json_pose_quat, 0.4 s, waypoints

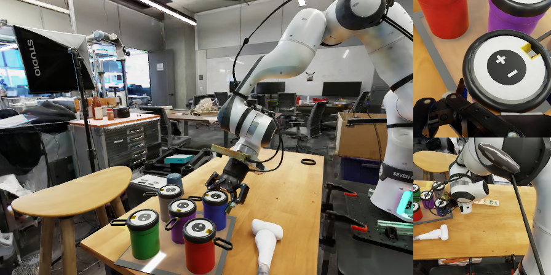R 511 300 60, 23 67 -71, 95 -31 1, 82. Camera 251 832 426, 46 -86 -23, -88 -48 -1
{"arm": {"position": [0.511, 0.300, 0.060], "rotation": [0.219, -0.748, -0.544, -0.312], "gripper": 0.082}}

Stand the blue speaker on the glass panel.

{"arm": {"position": [0.487, 0.234, 0.140], "rotation": [0.222, -0.747, -0.546, -0.309], "gripper": 0.083}}
